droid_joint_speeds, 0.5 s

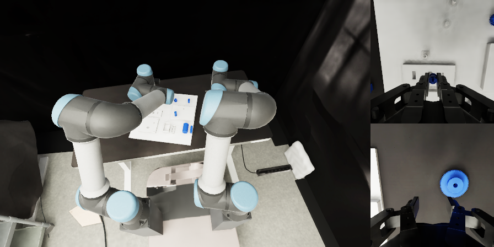R joints -191 -65 101 -127 -90 1, 612 -235 79, 0 0 -100, -21 -98 0, 44. L joints -201 -63 99 -126 -90 -9, 619 156 81, 1 0 -100, -21 -98 0, 12. Camera -170 -14 1076, 53 -2 -85, -7 -100 -2

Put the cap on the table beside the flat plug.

[0.42, -0.03, -0.07, 0.12, 0.00, 0.41, 0.63, 0.35, -0.17, 0.32, -0.15, 0.00, 0.35, 1.00]
